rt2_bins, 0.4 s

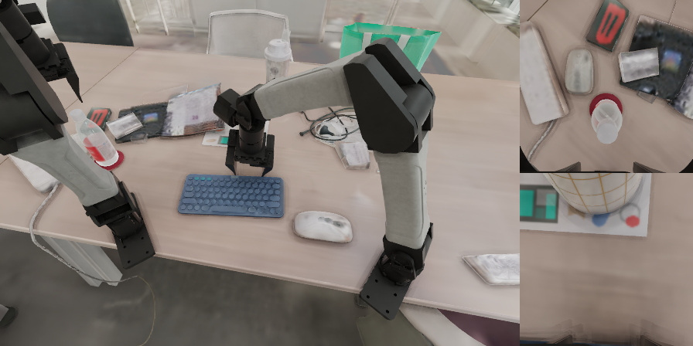R 203 52 19, 29 11 -95, 11 -99 -8, 72. L 177 465 225, 26 23 -94, 67 -74 0, 55. Camera -218 -49 542, 63 10 -77, 16 -99 0

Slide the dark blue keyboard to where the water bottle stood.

0 121 126 127 129 127 119 3 128 128 128 128 128 128 64
